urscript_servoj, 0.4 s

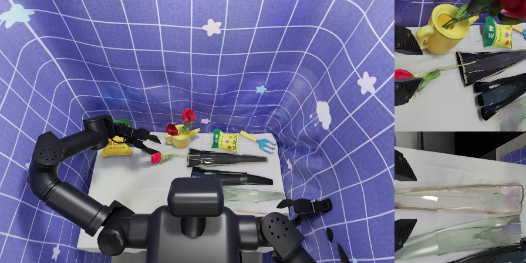R joints -95 -144 116 -129 -10 -16 80, 112 -393 101, 1 48 -88, 100 -2 0, 62. L joints 46 125 22 -104 44 -11 -37, 439 190 136, 12 -55 -83, -93 23 -29, 38. Camera -101 -5 1235, 50 -1 -87, 0 -100 1
servoj([-1.6616, -2.5178, 2.0267, -2.2455, -0.1831, -0.2869, 1.4046]) # right
rq_move(109) # right
servoj([0.8013, 2.1856, 0.3771, -1.8073, 0.7719, -0.1973, -0.6431]) # left
rq_move(165) # left

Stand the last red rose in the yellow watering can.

rq_move(108) # right
servoj([0.8369, 2.1903, 0.3928, -1.8349, 1.0004, -0.0393, -0.6554]) # left
rq_move(154) # left
